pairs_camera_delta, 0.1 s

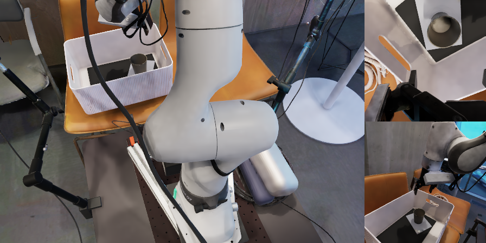R -177 -342 1138, 10 39 92, -96 -19 18, 87. Camera 940, 0 -58 -81

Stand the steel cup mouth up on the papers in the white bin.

position x=-3 y=+4 z=+1 rotation rx=-1.4 ry=-1.7 rz=+0.0
